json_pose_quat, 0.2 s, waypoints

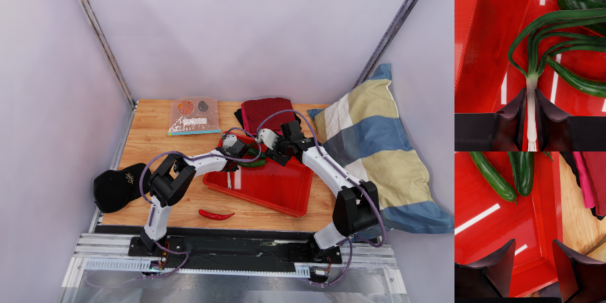R 369 -178 134, 48 28 -83, 84 -42 34, 51. L 360 36 21, 57 4 -82, 7 -100 0, 12. Camera -166 32 995, 53 1 -85, 3 -100 1
{"right": {"position": [0.369, -0.178, 0.134], "rotation": [0.018, 0.792, 0.538, 0.288], "gripper": 0.051}, "left": {"position": [0.360, 0.036, 0.021], "rotation": [0.010, -0.954, -0.036, -0.297], "gripper": 0.012}}

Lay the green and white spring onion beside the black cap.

{"right": {"gripper": 0.052}, "left": {"position": [0.359, 0.038, 0.022], "rotation": [0.015, -0.955, -0.036, -0.295], "gripper": 0.000}}
